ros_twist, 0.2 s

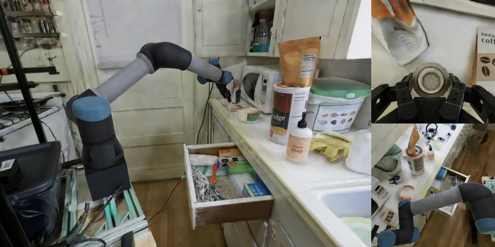R 876 318 44, 41 -9 -91, -23 -97 0, 55. Camera 11 -694 384, 42 83 -37, 88 -47 -4

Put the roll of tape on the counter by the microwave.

twist: {linear: {x: 0.000, y: 0.000, z: 0.000}, angular: {x: 0.00, y: 0.00, z: 0.00}}
gripper: {position: 0.085}
